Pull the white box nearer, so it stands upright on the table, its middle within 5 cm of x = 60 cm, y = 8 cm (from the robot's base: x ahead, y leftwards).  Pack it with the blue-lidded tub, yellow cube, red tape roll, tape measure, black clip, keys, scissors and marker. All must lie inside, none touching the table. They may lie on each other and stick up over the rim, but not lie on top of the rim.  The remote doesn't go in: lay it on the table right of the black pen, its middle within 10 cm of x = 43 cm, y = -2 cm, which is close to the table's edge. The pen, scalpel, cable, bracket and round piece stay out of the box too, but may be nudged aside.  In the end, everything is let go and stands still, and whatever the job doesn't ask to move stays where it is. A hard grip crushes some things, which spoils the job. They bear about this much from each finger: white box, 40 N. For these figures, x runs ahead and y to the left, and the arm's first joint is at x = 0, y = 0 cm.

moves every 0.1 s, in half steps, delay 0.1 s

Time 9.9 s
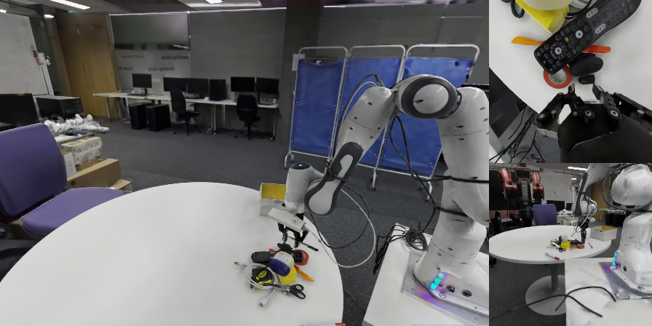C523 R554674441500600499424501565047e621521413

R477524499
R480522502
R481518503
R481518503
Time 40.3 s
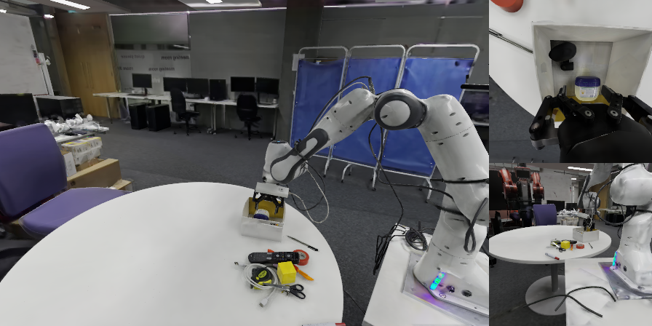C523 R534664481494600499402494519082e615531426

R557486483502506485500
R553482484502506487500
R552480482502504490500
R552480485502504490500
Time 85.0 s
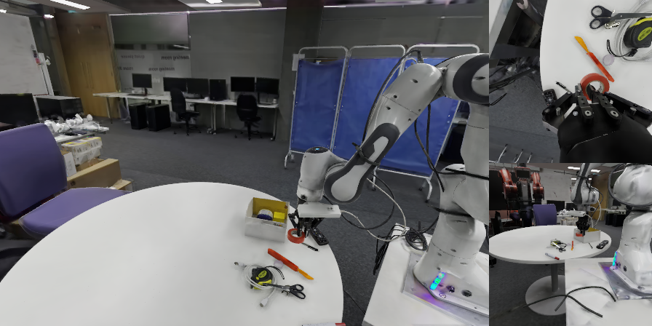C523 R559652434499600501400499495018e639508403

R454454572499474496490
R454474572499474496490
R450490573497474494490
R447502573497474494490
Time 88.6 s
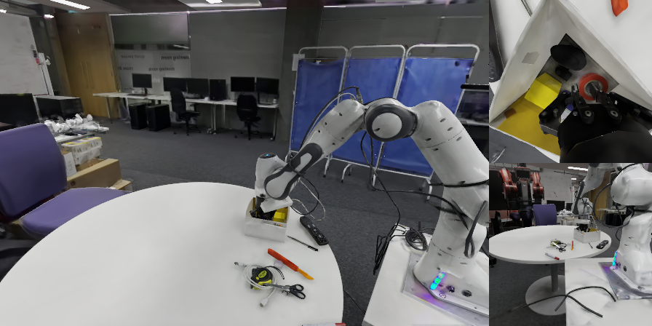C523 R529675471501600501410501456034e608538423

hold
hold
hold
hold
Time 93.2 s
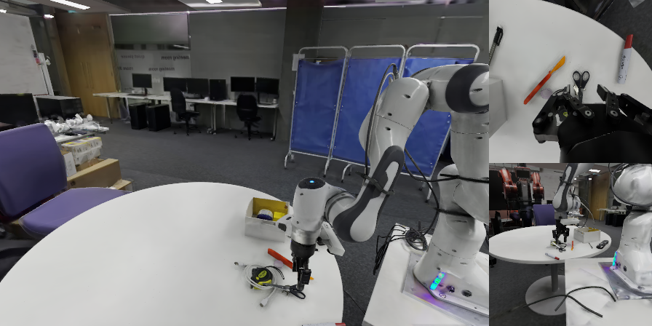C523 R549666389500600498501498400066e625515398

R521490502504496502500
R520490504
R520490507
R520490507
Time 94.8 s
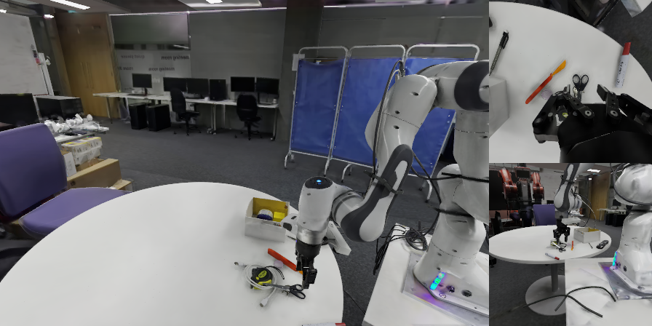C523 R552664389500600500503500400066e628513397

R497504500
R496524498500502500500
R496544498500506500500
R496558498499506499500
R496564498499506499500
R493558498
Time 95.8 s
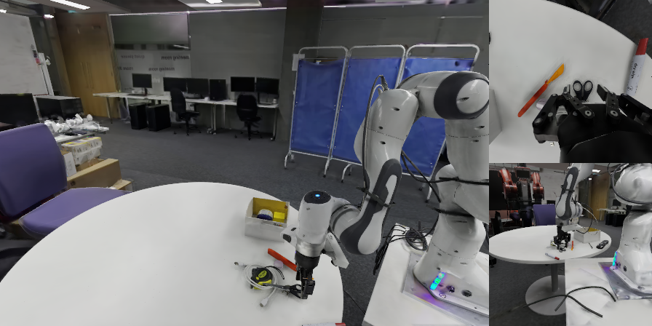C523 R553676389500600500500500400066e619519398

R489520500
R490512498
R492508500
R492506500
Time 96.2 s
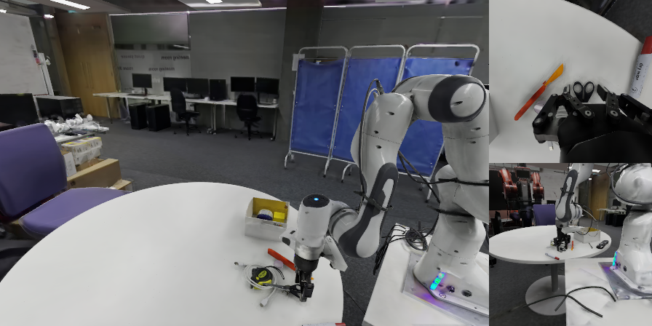C523 R553678389500600500500500400066e617520398

R492504500
R492504500
R494504500
R497504500500500500460
R500502500501500499460
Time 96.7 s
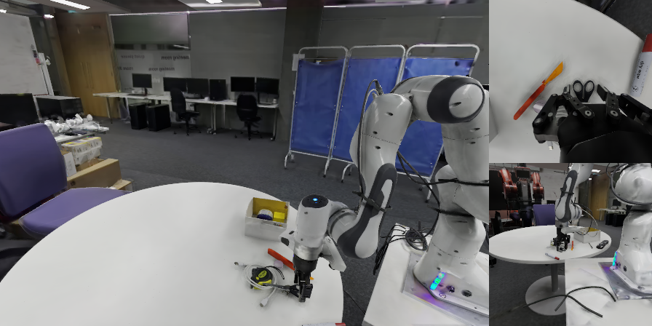C523 R552678389500600500500500400063e616521398

R500502500501500499460
R500500500500500500460
R504500502499500499460
R504500502499500499460
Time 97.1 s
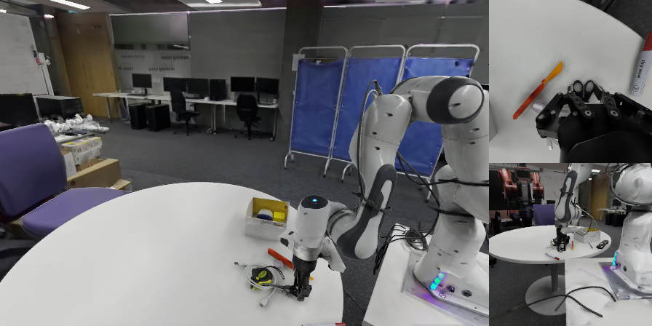C523 R551678389499600500500500400050e616521398

R504500502499500499460
hold
hold
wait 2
R503466500
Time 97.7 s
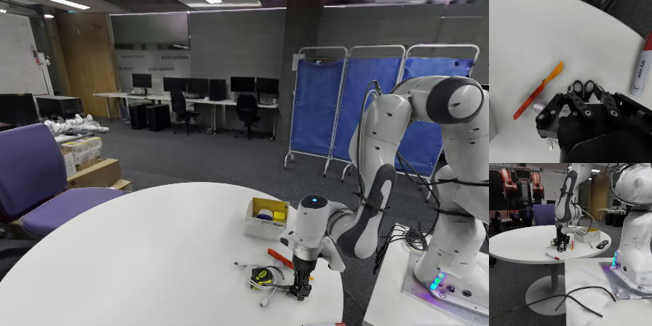C523 R551678389499600500499500400050e617521398

R504430499
R503396500
R503368500
R506388500
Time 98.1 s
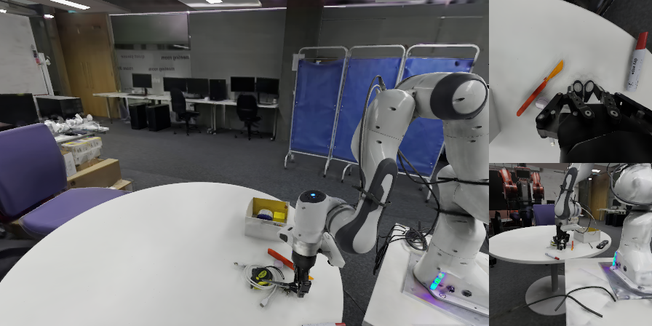C523 R550671389500600499498499400050e621518399

R514422501
R521458499
R521480499
R517488498
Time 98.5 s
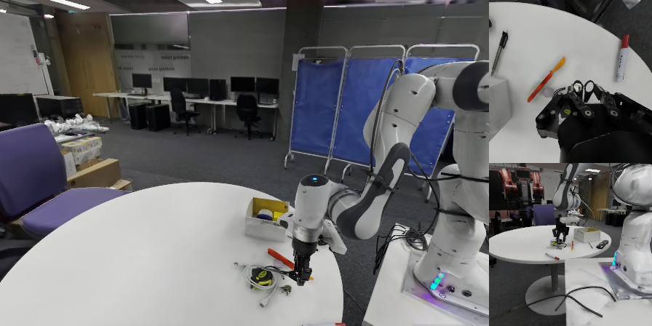C523 R550663389500600500498500400050e628513398

R513486499
R509484498
R507484499
R504488499
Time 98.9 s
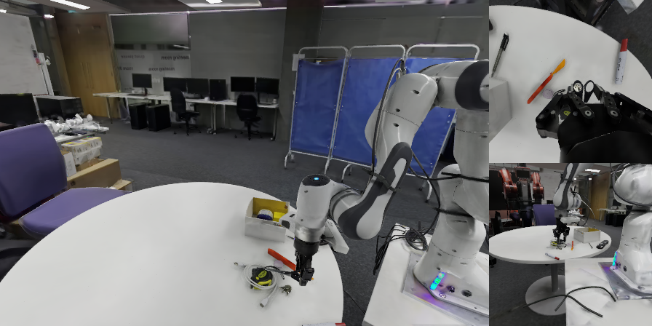C523 R551662389500600499499499400050e629512397

R503494500
hold
hold
R497504500
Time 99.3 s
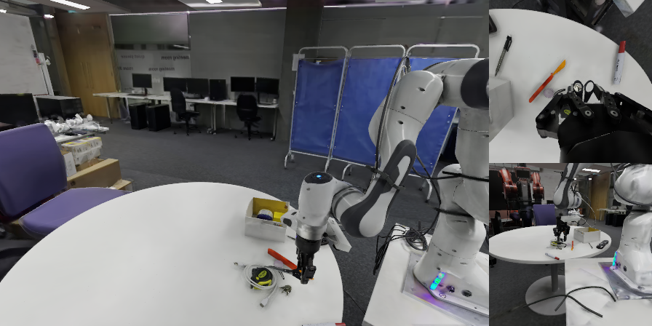C523 R552660389500600500500500400050e631511397

R497504500
R497504500
R497504500
R497504500
R497504500
R497504500
R495478539501504499490
R492450580502506496490
R490436601502508496490
R487428607503506497490
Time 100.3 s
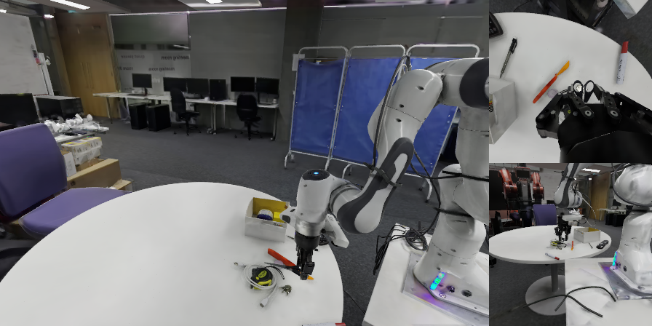C523 R552658397502600500497500400050e633510398

R490436599503506497490
R493448590503506497490
R495462589503506497490
R492474592502508496490
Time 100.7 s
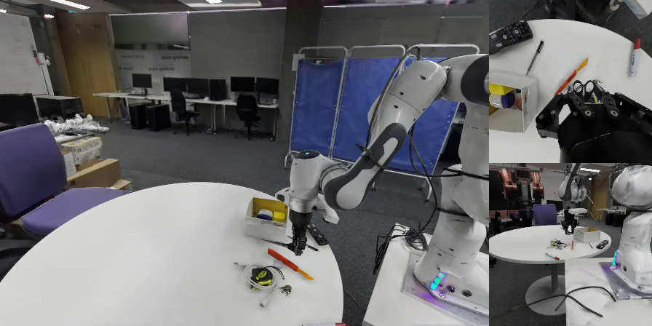C523 R551650412504600501494501400050e637509401

R492484594503508494490
R489490597503508494490
R487496599503506494490
R484502601503506494490
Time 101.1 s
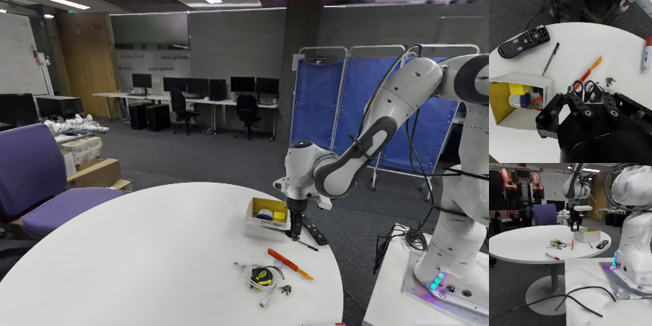C523 R551647424505600501489502401050e637509403

R483506603503506494490
R483508605503506494490
R481508607505506493490
R481508607505504493490
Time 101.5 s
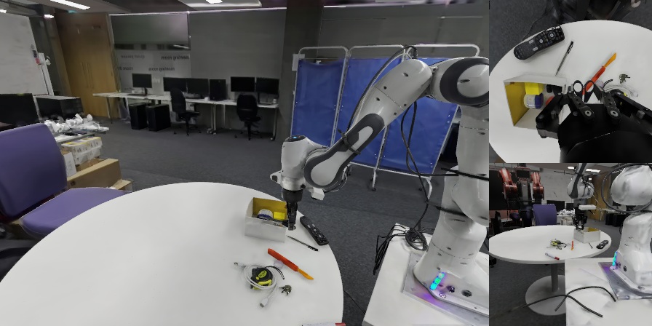C523 R551647438507600500485502401050e635510407

R483508608505504493490
R481508610505504493490
R482508611507506493490
R482508611507506493490
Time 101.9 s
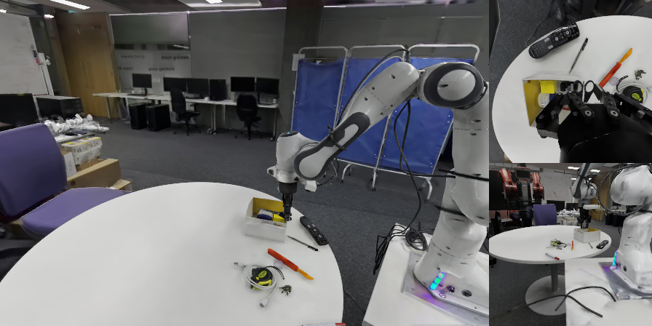C523 R550647454510600501481502402050e631513412

R482508611506506492490
R482508611506506492490
R482518611506506492490
R485528608506506492490
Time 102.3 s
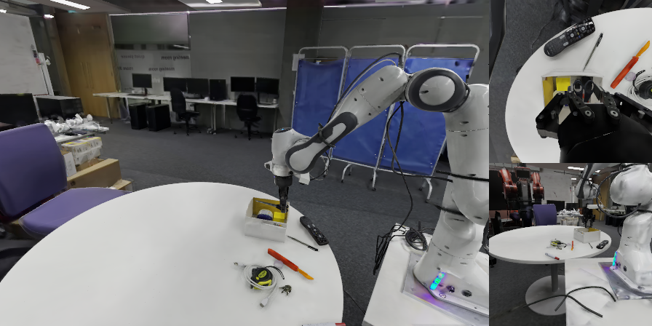C523 R549647467512599501477504403050e628517417

R487528580505504493490
R492544562505500493490
R495552545506498495490
R497556538504498496490
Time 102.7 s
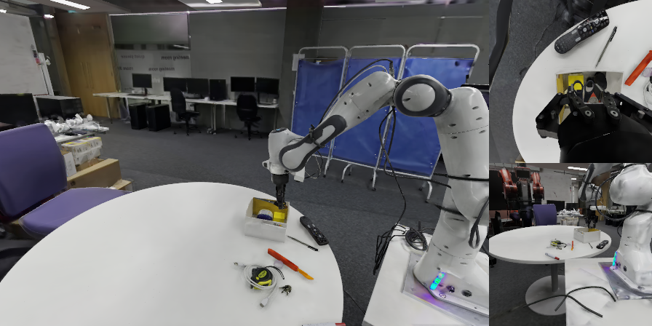C523 R549652477514599501475504403050e624522422

R494542532506498497490
R492538529507498499490
R490534528507498502490
R490534525508498503490
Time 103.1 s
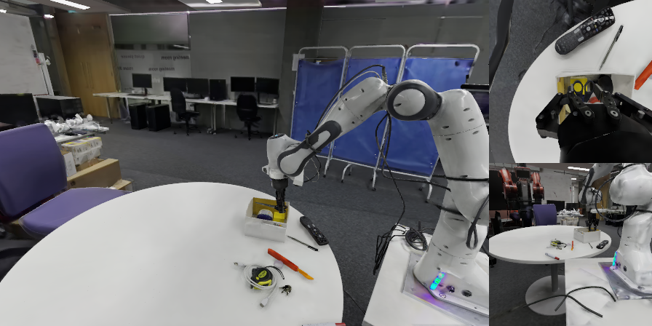C523 R550657478516599499475504403050e621524424

R490532525508498503490
R492532524508498503490
R493530522507498502490
R495530521507498502490
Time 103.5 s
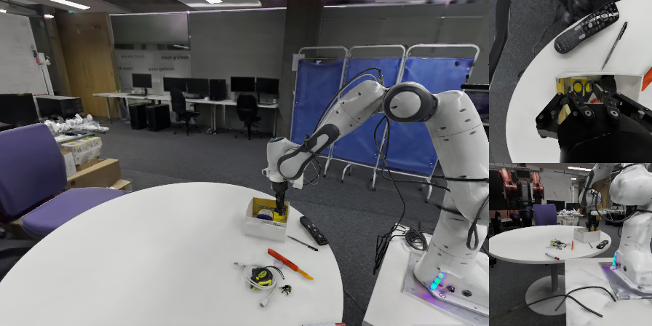C523 R550661479516599500474504403050e620526425

R495528521507498502490
R492522521508498503490
R491516522508498503514
R492512521508498503511
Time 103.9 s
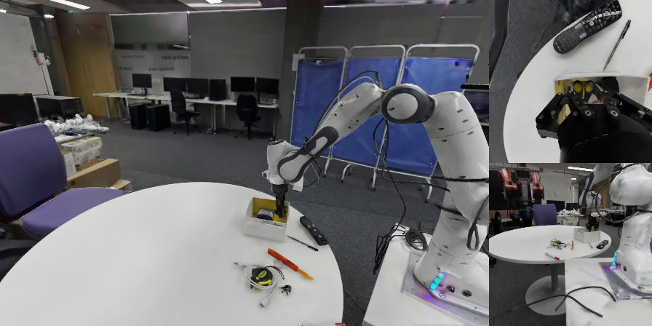C523 R551663479516599499474504403050e619527426

R492510521507498502511
R492510521507498502500
R492510521507498502500
R494508517507498502500
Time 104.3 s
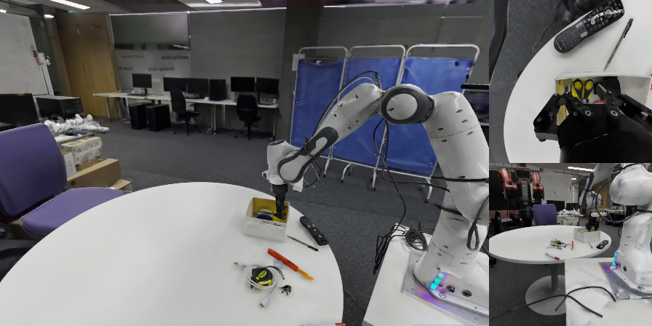C523 R550663480515599501475505403061e619527426

R494508511
R494504505
R496502501
hold
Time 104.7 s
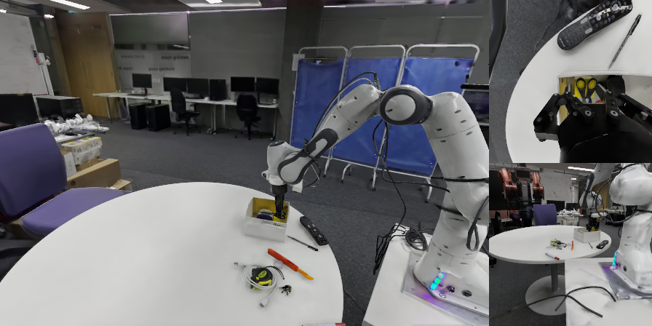C523 R550664482515599503476506403061e619528427

hold
hold
hold
hold
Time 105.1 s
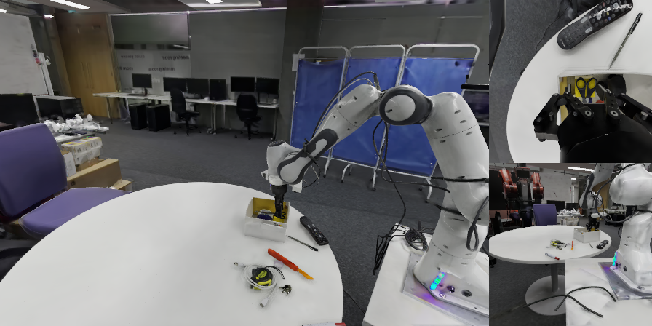C523 R550664482515599503476507403061e619528427

hold
hold
hold
hold
R503454500
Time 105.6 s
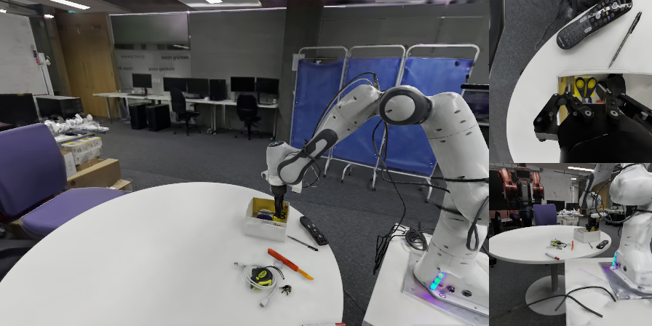C523 R549664481515599503475507403061e619528426

R503406500
R497384481500508500500
R498372459500516500500
R495402429500528500500
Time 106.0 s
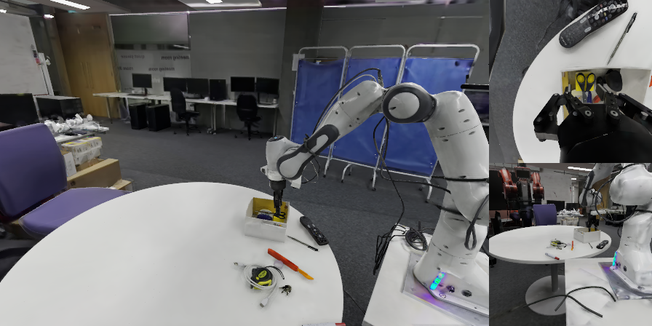C523 R547654482513599505472508404061e621525424

R493438406497534500500
R495472394496540501527
R496492389496544501527
R496498392496546501524
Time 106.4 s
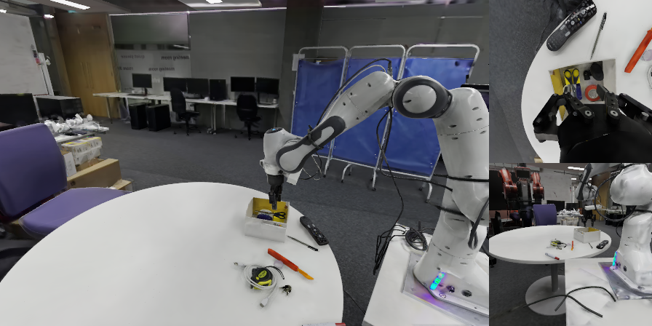C523 R542649472513599504458510410068e622521419

R495498396496548504514
R492498399497548506505
R490496400498546507500
R490498400500546508500
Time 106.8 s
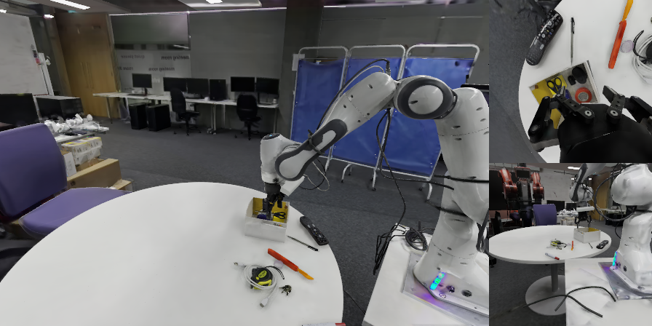C523 R539651458513599502438510422088e621521415

R490498400500546508500
R491498402498546507500
R491496402498546507500
R490496403498546507500
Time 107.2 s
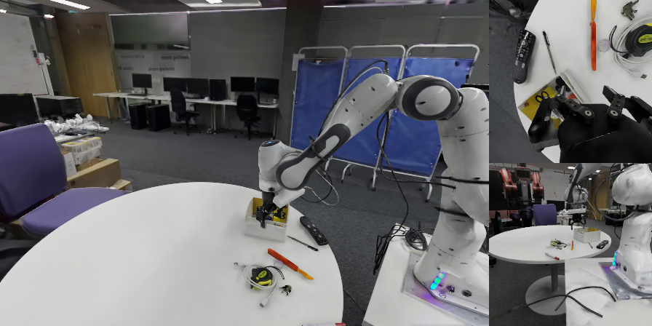C523 R534655443510599501420509441088e619521410

R490498406498546507500
R490498406498546507500
R488500407498546507500
R488502407498546507500
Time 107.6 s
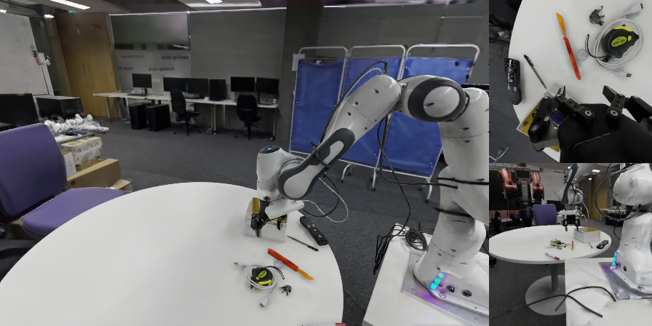C523 R530656429507600501408507460088e618521405

R488506410498546507500
R487508412498546507500
R485510413498548504500
R485512419498544504500
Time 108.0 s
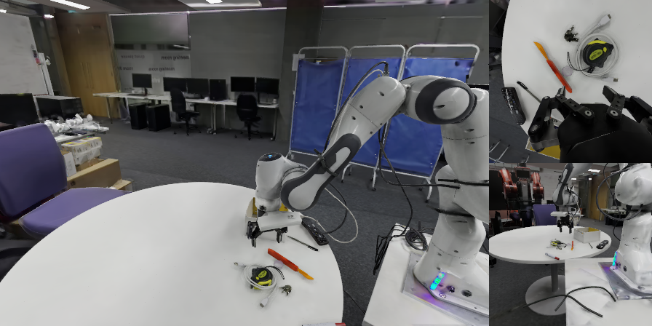C523 R526658417504600501402504479088e616521401

R486510429498540504500
R488508440498534504500
R493504463497524503500
R496502471496520501500
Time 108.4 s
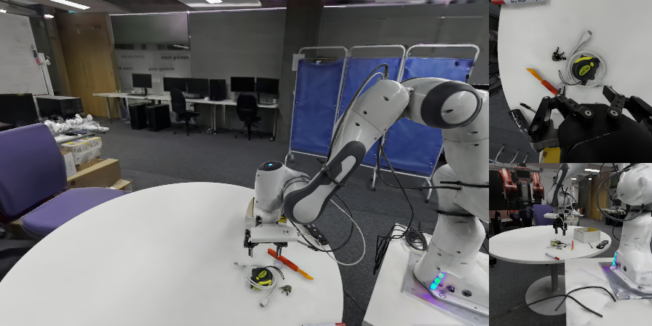C523 R523660406502600501400502499088e615522396

R494500476496518501500
R494498476496516501500
R493498474497514503500
R493500474497514503500
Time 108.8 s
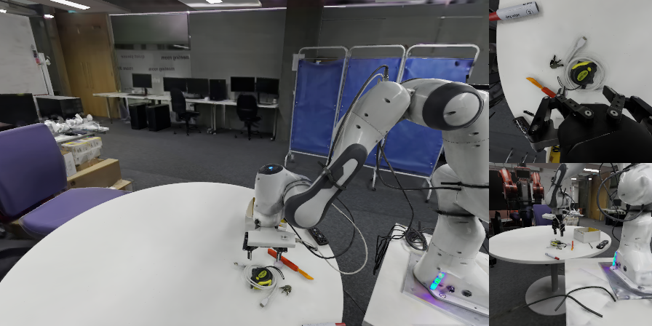C523 R523661403501600501400501507088e614523394

R493500474497512500500
R494500476497512500500
R494498479497512500500
R495498486497508500500
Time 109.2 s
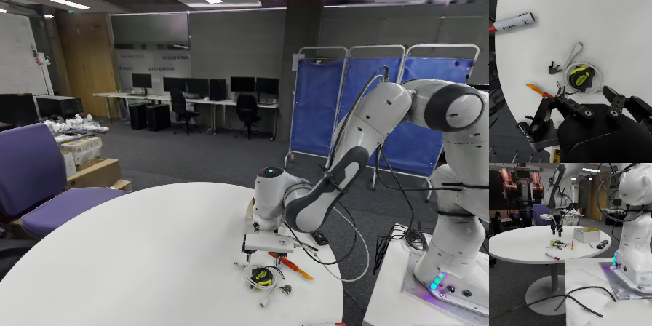C523 R522661400500600502401500512088e613523393

R496496490496506501500
R497496494
R499494496
R502494496
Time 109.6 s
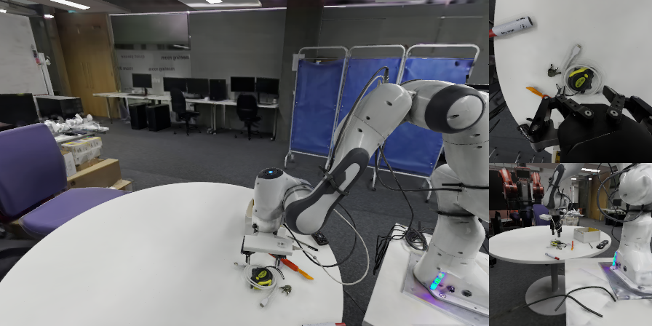C523 R521662399500600502401500513088e613524392

R500494494
R502494496
R502494496
R503496497
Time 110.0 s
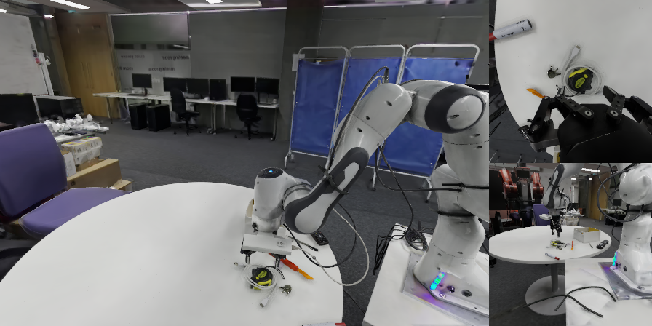C523 R521661399500600501401500515088e613524392

R503496497
R503496500
R503496500
R503496500
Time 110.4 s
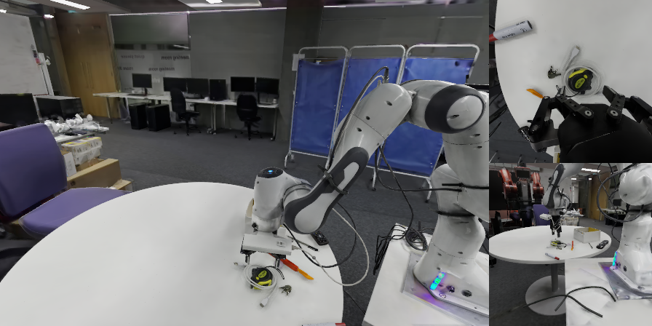C523 R521661398500600500401500515088e613524392

R503516500499502499500
R504538502500504497500
R504554502501506499500
R503566503
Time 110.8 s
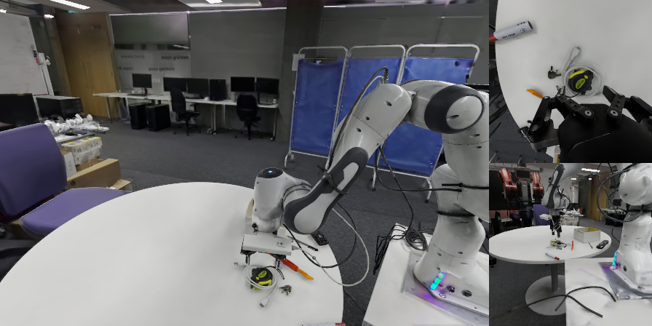C523 R522663398500600500401500515088e612525392

R499568501
R496564501
R494552500
R492544500
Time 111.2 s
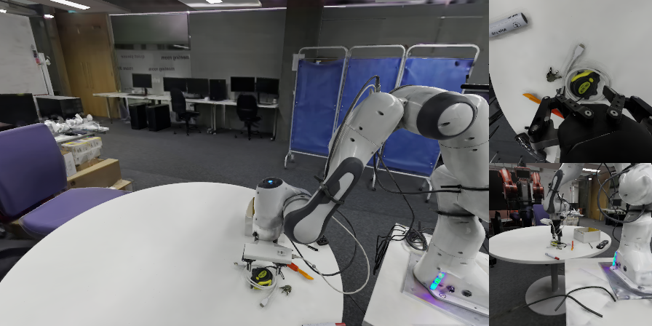C523 R523671399501600500401501516088e609528392

R489532500
R489526500
R489520500
R490518498
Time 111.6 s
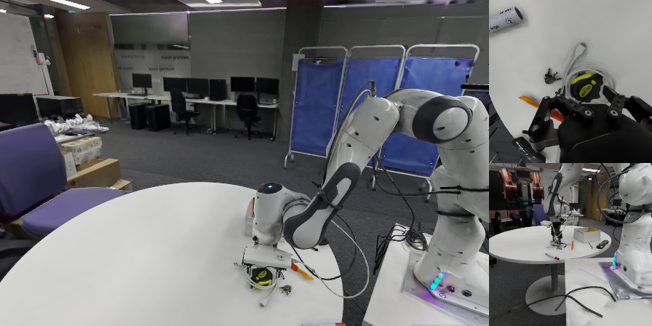C523 R523674399501600500401501516088e607529392

R492516500
R492516500
R492516500500504500460
R492516500500504500460
R492514500500504500460
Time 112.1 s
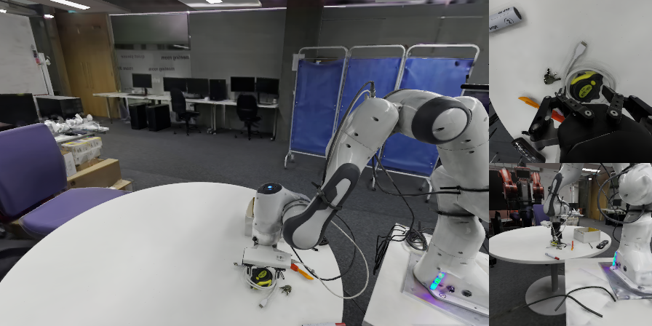C523 R522674399501600500401501516074e607530392

R496512498500504500460
R499510499500504500460
R499510499500502500460
R499510499
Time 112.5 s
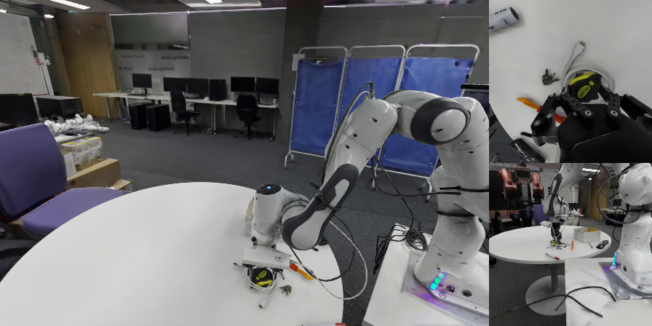C523 R522674399500600500401500517073e607530392

R500510500
R500510500
R500510500
R501504504514502498490
R504496510529502496490
R506490516540500493490
